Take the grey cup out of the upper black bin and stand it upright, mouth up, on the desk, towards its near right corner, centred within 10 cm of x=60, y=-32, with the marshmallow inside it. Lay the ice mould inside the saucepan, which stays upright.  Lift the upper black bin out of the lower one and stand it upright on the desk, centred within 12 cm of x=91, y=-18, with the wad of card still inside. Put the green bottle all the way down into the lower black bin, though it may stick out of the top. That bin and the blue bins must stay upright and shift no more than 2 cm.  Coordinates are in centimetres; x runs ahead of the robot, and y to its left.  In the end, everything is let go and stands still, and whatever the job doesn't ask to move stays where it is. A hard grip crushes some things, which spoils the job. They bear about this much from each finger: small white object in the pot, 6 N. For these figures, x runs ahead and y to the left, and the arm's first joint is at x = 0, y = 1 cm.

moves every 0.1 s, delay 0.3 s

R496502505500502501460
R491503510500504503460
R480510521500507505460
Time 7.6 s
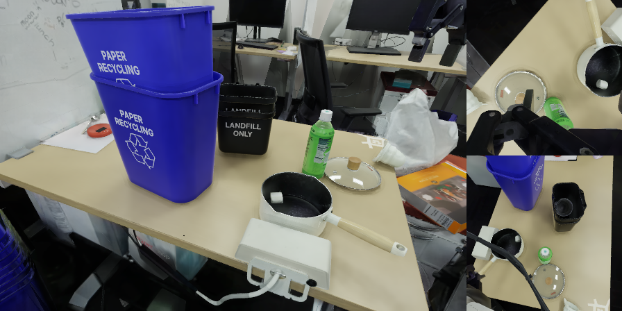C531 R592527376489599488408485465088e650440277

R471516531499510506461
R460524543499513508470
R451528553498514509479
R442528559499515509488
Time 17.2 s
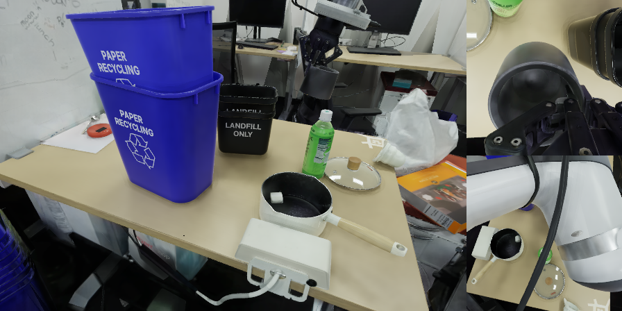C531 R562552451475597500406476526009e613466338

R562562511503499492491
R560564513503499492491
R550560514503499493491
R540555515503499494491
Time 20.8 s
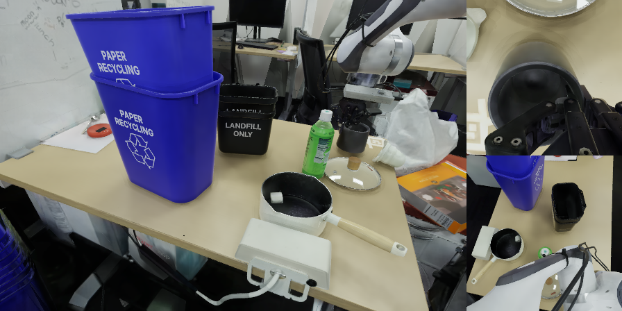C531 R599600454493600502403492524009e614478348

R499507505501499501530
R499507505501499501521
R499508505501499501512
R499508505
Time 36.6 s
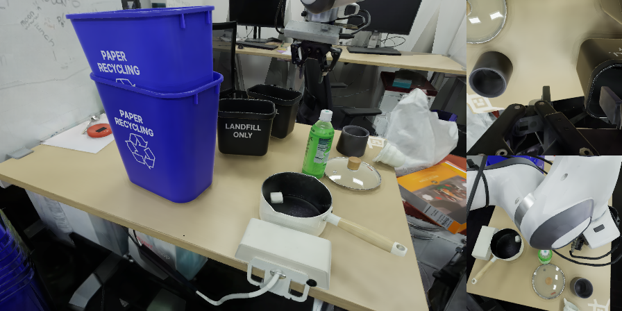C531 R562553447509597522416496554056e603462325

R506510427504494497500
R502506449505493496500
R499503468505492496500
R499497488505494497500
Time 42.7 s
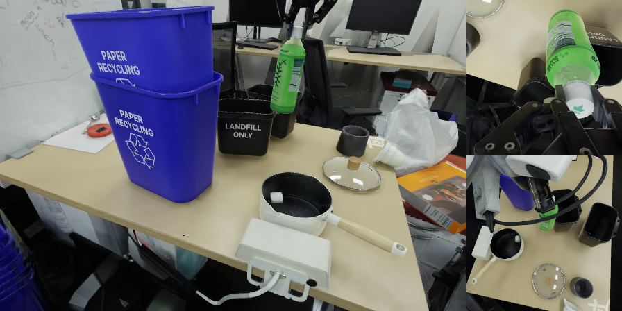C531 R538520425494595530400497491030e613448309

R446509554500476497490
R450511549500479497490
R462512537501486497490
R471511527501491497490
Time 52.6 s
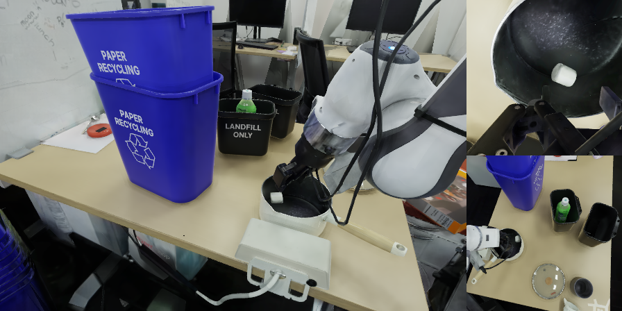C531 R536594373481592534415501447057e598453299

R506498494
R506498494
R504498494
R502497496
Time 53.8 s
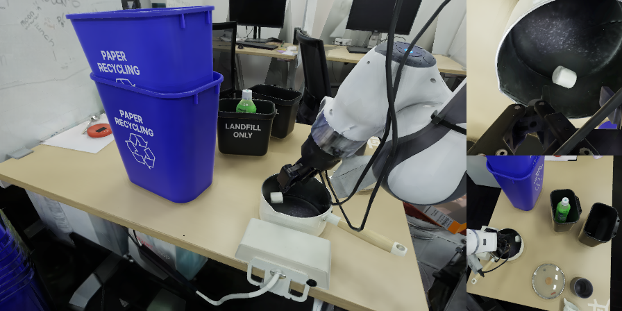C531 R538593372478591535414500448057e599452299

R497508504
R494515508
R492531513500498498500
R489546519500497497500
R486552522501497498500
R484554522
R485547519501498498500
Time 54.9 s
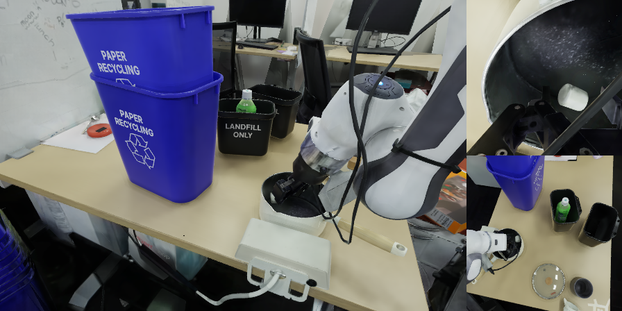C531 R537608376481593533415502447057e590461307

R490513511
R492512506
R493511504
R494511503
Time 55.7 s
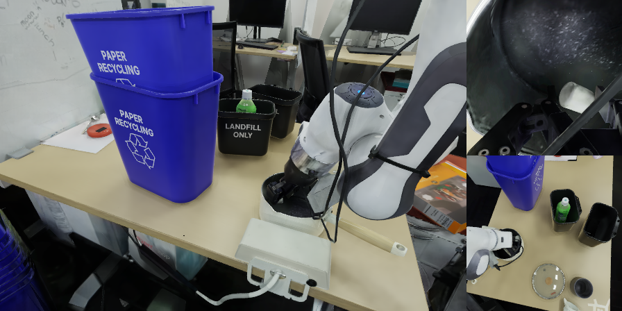C531 R534612380481592533415502447046e587465311

hold
hold
hold
hold
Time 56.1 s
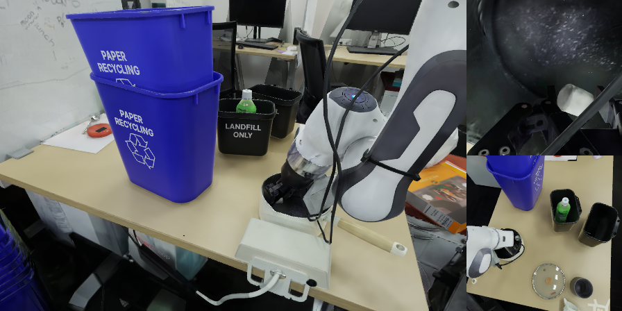C531 R533614381481593533415502447046e586467312

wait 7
R501501499500500500485
R501501499500500500485
R502501499500500500488
R505502500
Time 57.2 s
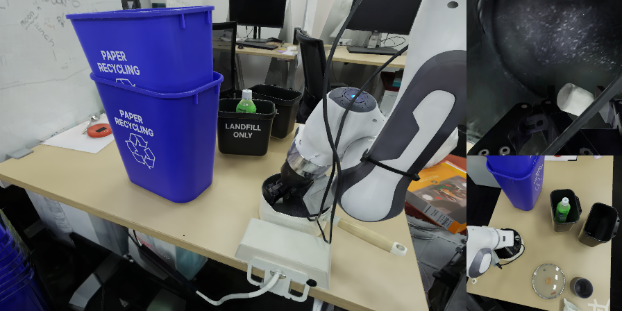C531 R533614381481592533416502446045e586467312

R506502501
R506502501
R506502501
R506502501
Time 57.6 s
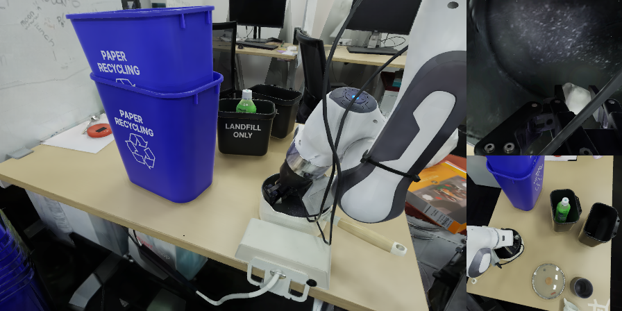C531 R532613381480592533416501446031e586467312

R506502501
R506502501
R506502501
R510495497
R513489493500501498500
R519472486
R524454479499501497500
R528437479497502498500
R530425481495503498500
R534423497493505498500
R538425511491507498500
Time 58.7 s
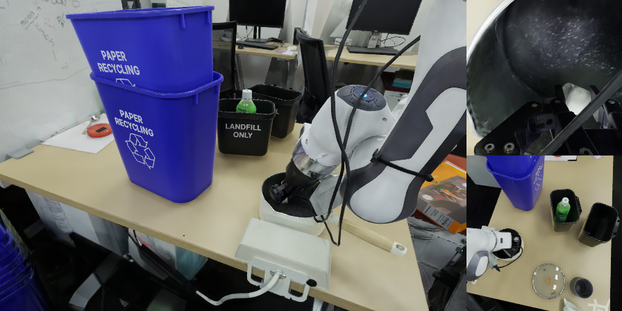C531 R536610379482592534416503446031e588464309

R545437530489508498500
R551448544488509498500
R555465557488509497500
R555478565489508497500
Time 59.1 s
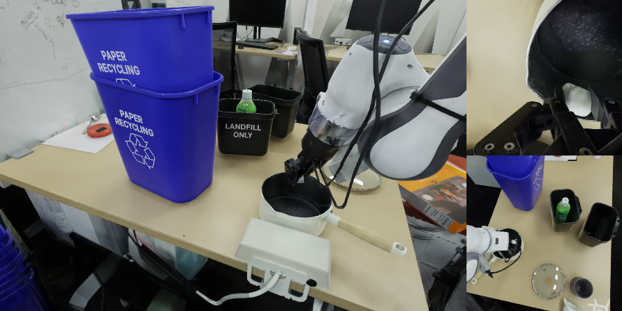C531 R545593381487595530414504450031e603452305

R553487568490507497500
R552493569490507498500
R551498571491507498500
R551501573491507498500
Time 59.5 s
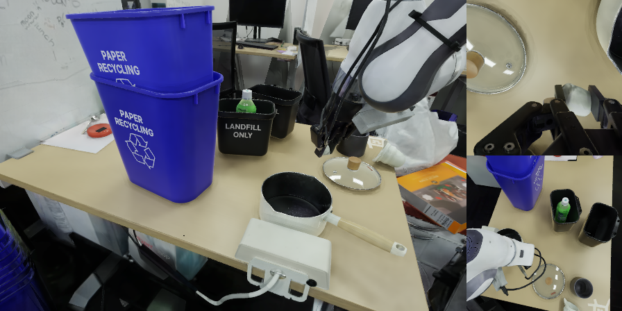C531 R564584397493598520409502458031e614448309

R550503575492506498500
R550504577492506498500
R549505577492506499500
R548505577492506499500
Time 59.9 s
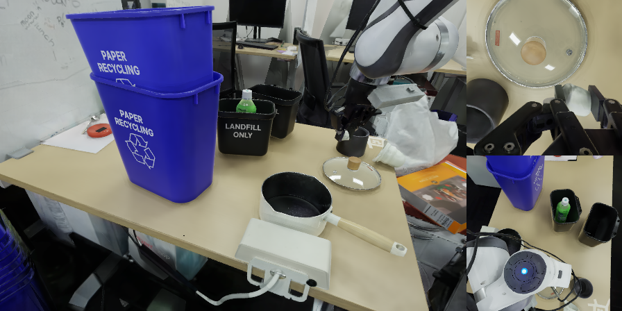C531 R584584417497599511407501464031e615451319

R540505569493505500500
R532504562494504500500
R518503546496503500500
R507501533
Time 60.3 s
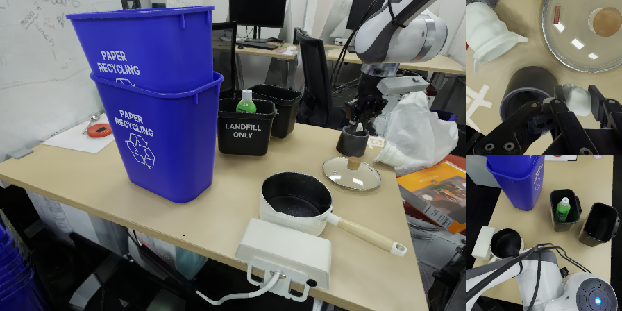C531 R603587436500600503404501470031e616460332

R498497520
R493493513
R492489509
R492487507
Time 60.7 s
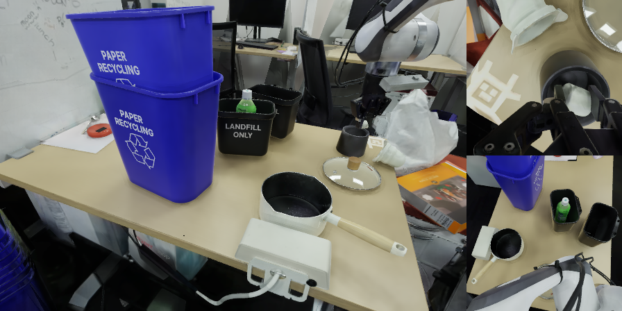C531 R612591448501600499404501473031e617469342

R494487506
R494487506
R495489505
R498492503
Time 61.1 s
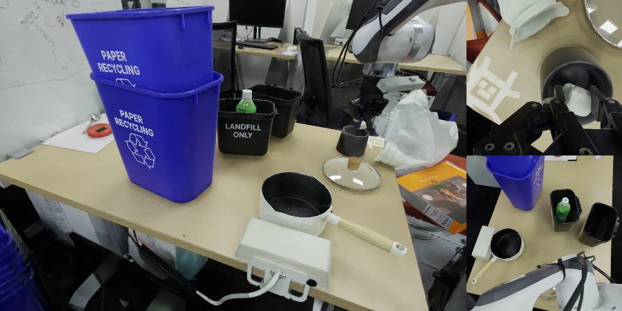C531 R611592449501600499404501473031e616470344

R500496501
hold
hold
hold
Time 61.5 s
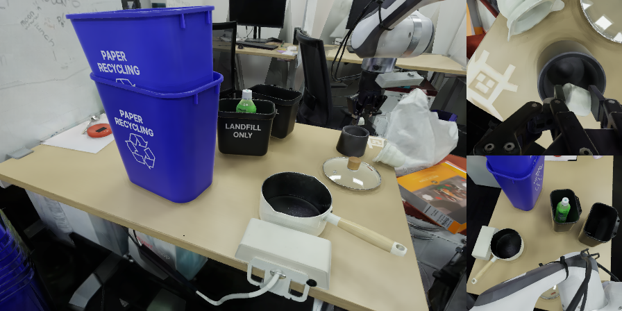C531 R610589451500600499404500473031e616470344

hold
hold
hold
hold
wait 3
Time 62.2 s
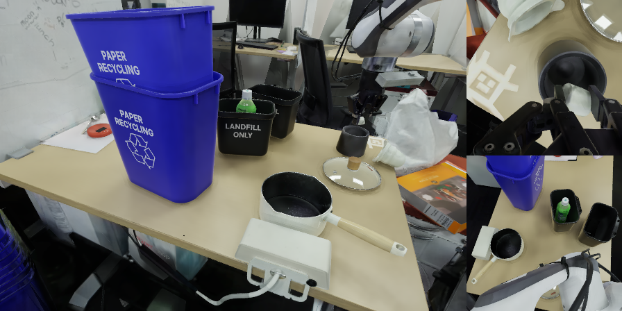C531 R610589451500600499404499473031e617470344

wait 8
R498505501501501500500
R496511503502502500500
R496520505
R497529507502500500500
R497532508
R498531508
R498528509
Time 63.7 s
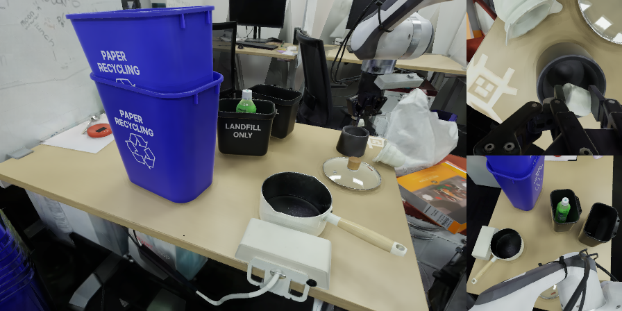C531 R610591450500600499403500475031e616471344

R498524510
R499522508
R501520505501499501500
R501516506
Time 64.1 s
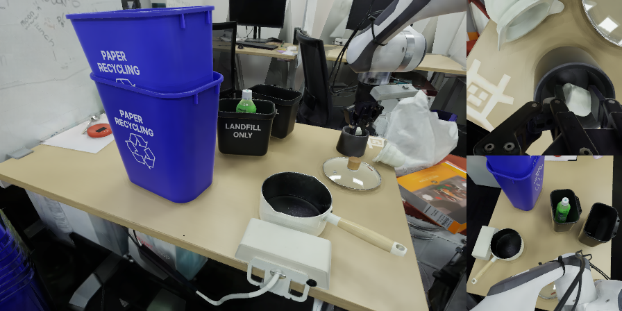C531 R610599449501600499403501475031e615474346

R500512506
R499508507
R499506508
R499505508
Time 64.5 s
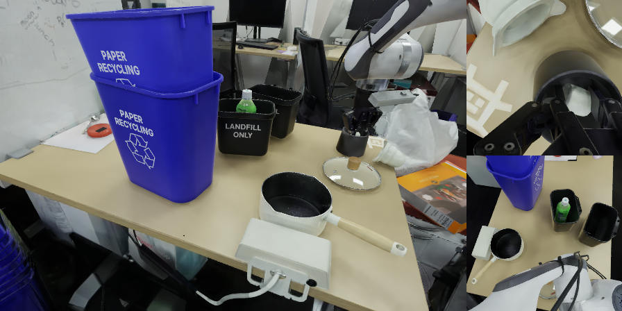C531 R610603449502600498403501475031e614476347

R499505508
R499505507
R500504506
R499503505
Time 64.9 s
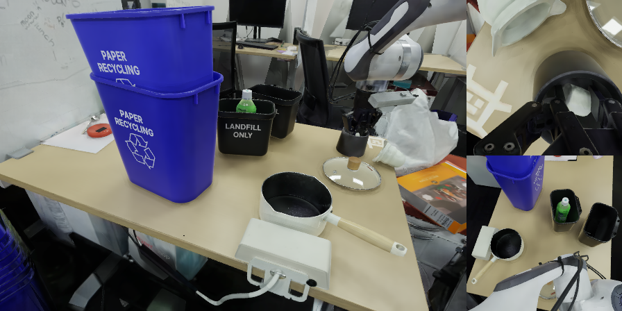C531 R610603449501600499403501475031e614476347

R499501504
R499500503
R499499502
hold
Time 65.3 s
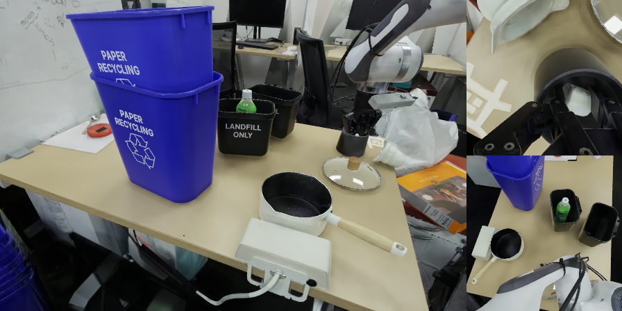C531 R610605450500600499403500474031e615477348

hold
hold
hold
hold
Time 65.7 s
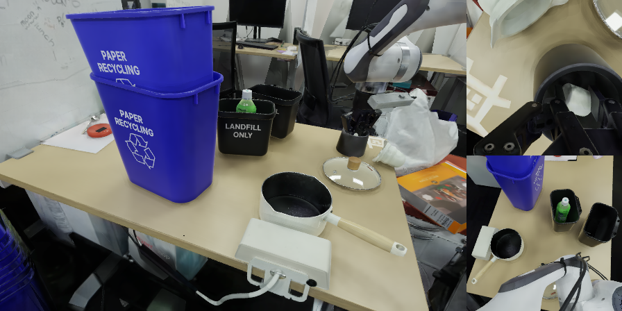C531 R610605451500600500403500474031e615478349

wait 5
R500500499499501500509
R500500499500501500509
R500500500500501500506
hold
hold
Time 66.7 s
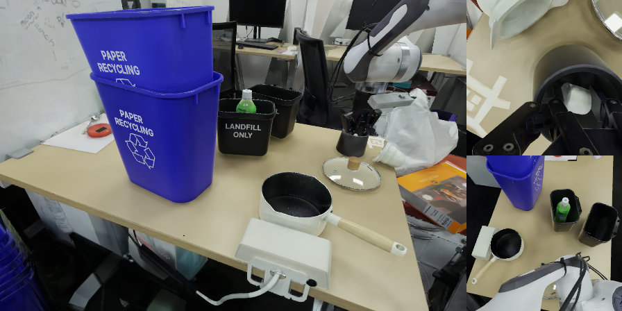C531 R610605451500600499403500474037e615478349

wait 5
R502492497499500499500
R503485495
R503472494
R502460494
R504457490499494499500
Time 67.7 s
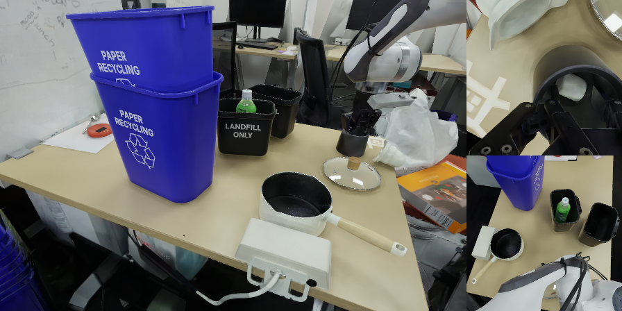C531 R610605451500600499403500475040e615477348

R507458486500487499500
R517466475500477499540
R526474465500469498540
R539484454500464498540
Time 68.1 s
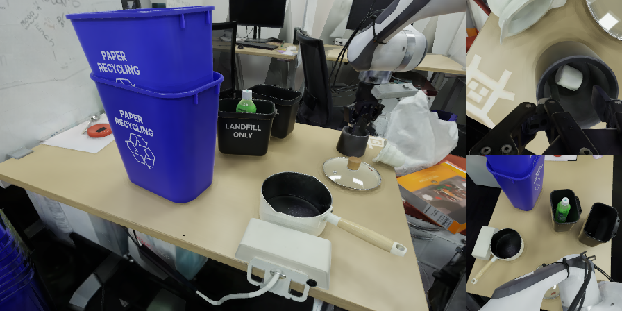C531 R610596451499600499404499474040e616474346

R546490449500461499535
R545496449501464500527
R540499451501467500519
R529500460501475500510
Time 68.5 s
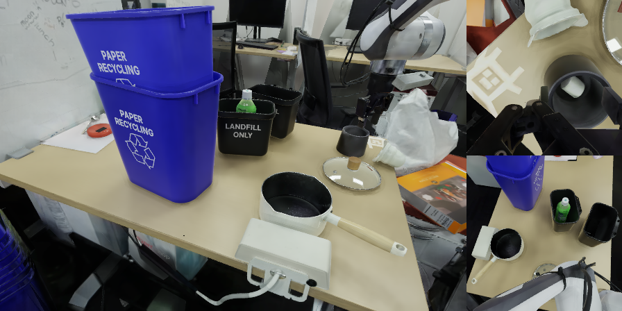C531 R617590446501600499414500449065e620467342

R520500468501482500500
R509498478501488500500
R503497485501492500500
R499496490502494500500
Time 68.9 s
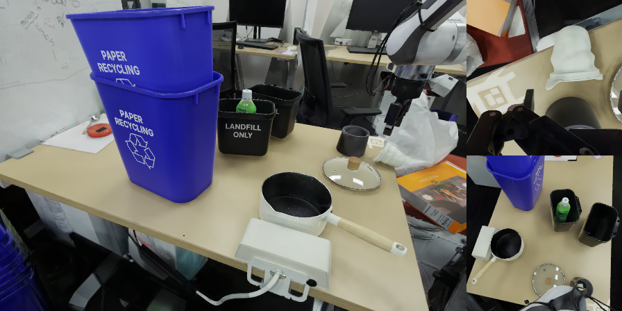C531 R630591436501600498431499428088e626461337

R499496492502495500500
R499496492502495500500
R500496492502495500500
R500496493502496500500
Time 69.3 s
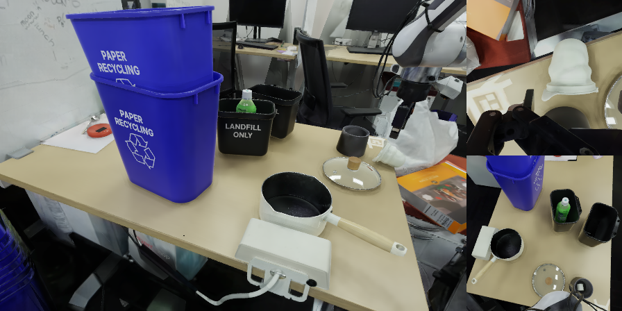C531 R632591433501600497434498425088e627459336

R500496494
R500497496
hold
hold
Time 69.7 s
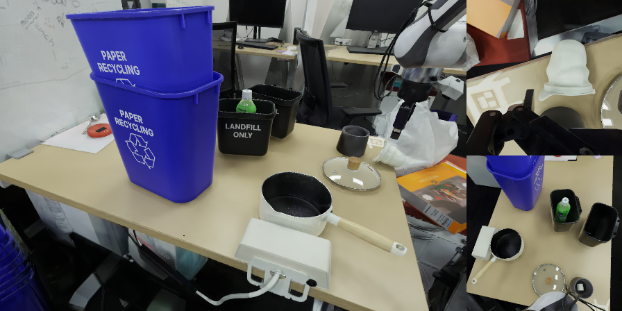C531 R632591432501600499437500422088e628458335

R501502502
R501502503
R500502503
R500502503
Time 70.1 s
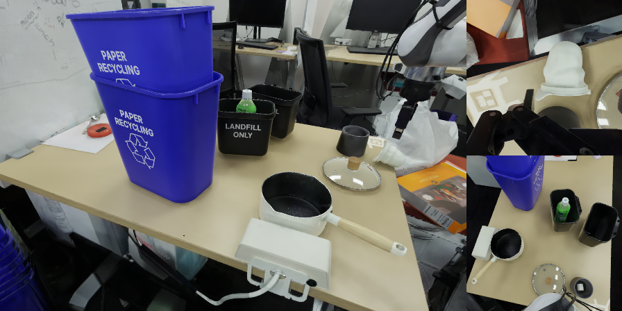C531 R632590430501600499438500422088e629457333

R500502503
R500502503
R500502503
R500502503
R500502503
R500502503
R500501503
R500501503
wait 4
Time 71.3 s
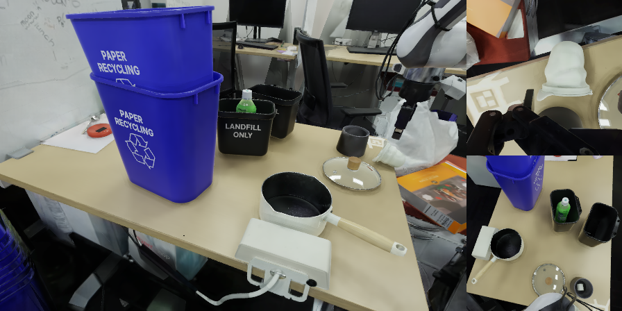C531 R632590431501600499438500422088e629457334

hold
R499506502
R499513505
R499527505500499500500
R499539504
R499544503
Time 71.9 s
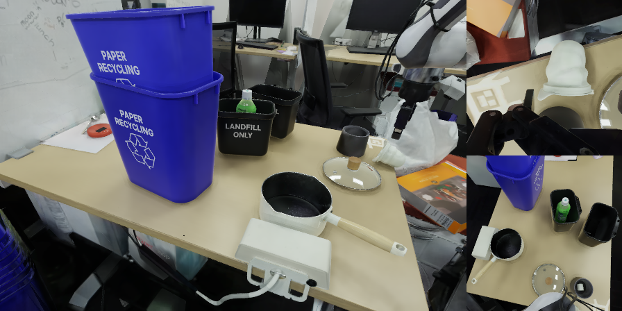C531 R632591431501600499438500422088e628458335

R499543503
R499537501
R500532498500500501500
R499520499500500502460
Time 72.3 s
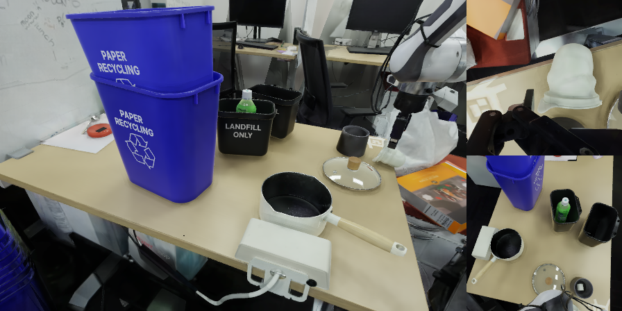C531 R632601431503600499438501421088e627462339

R498510500500500502460
R498502502501500502460
R497498502501500502460
R497498501501500502460
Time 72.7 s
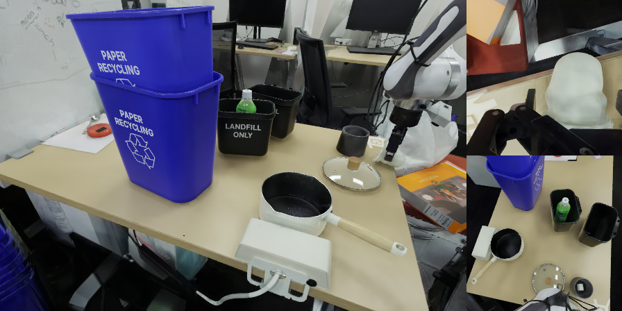C531 R633610430503600498438500421080e627467344

R497498500501500502460
R498499500500500501460
R498499500500500501460
R498499499
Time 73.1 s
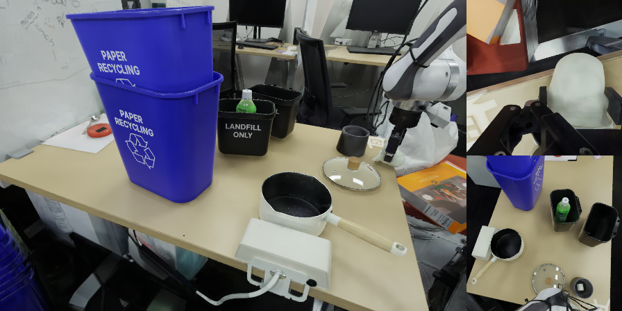C531 R633611431502600498438500422063e627467344

hold
hold
hold
R501490496
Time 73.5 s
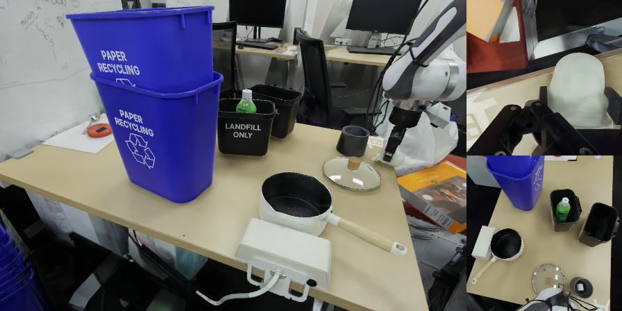C531 R632610431501600499438500422062e627467344

R501481493499501499490
R498474491
R496470488
R484468478
R473467469499501498490
R458465456499501497490
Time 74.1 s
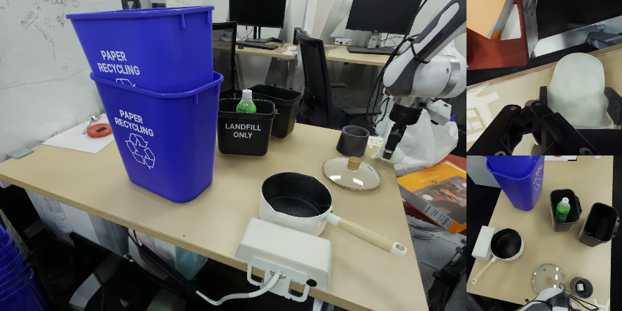C531 R631608432501600499438500421062e627466343

R447463446499501497490
R440461438498502497490
R439461435498502497490
R440462434498502497490
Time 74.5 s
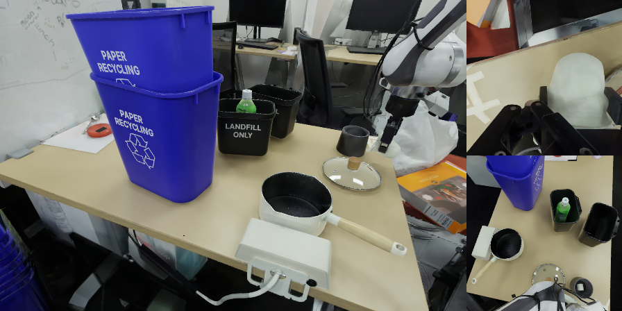C531 R621600428499600500439499421062e625460336

R441464435499502497490
R441468436499503497490
R440472437499503498490
R438477439499503498490
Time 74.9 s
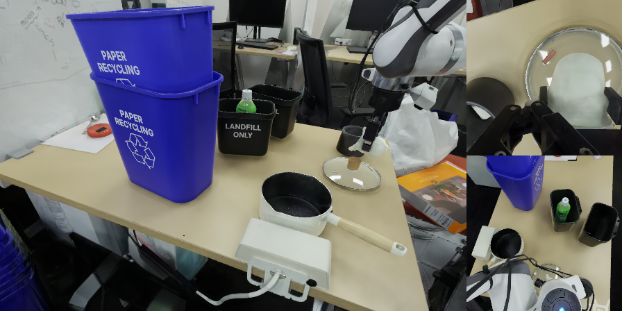C531 R599590413500600499439499421062e622452323

R438481441500503497490
R436489445500503497490
R434497448500503496490
R436503451500503496490
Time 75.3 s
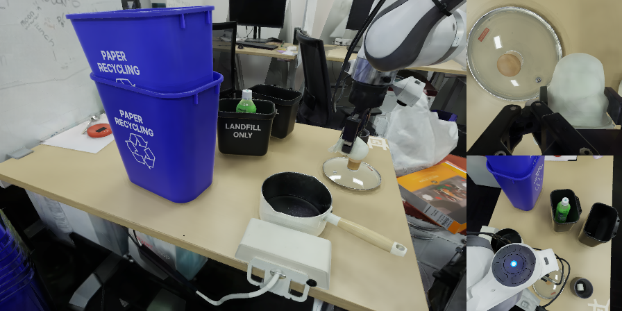C531 R577582396499600499438498421062e621447313

R438506454500503496490
R447507463500503496490
R454509472501503496490
R471510483501502496490
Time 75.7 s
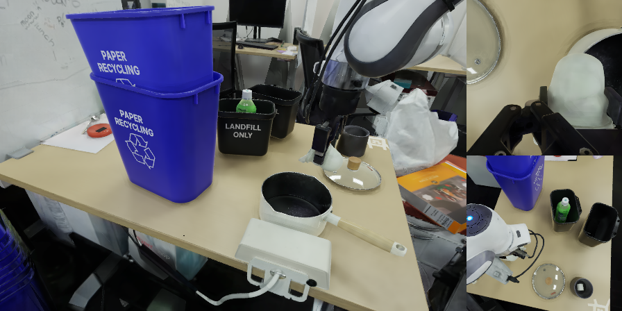C531 R555581380498600498438498422062e618446308

R484511491501502496490
R495509498501502496490
R500506503501502497490
R502504504501502497490
